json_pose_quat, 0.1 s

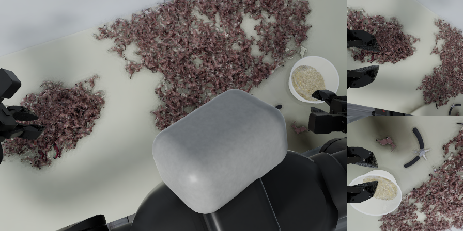R 167 -404 67, 47 6 -88, 85 -30 44, 31. L 344 338 201, -2 -38 -92, -92 -36 17, 32. Camera 85 64 1162, 17 -6 -98, -34 -94 0
{"right": {"position": [0.167, -0.404, 0.067], "rotation": [0.123, 0.779, 0.577, 0.213], "gripper": 0.031}, "left": {"position": [0.344, 0.338, 0.201], "rotation": [0.167, 0.818, -0.542, 0.099], "gripper": 0.032}}

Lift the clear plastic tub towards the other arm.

{"right": {"position": [0.169, -0.405, 0.065], "rotation": [0.125, 0.781, 0.574, 0.213], "gripper": 0.000}, "left": {"rotation": [0.167, 0.818, -0.542, 0.100], "gripper": 0.031}}
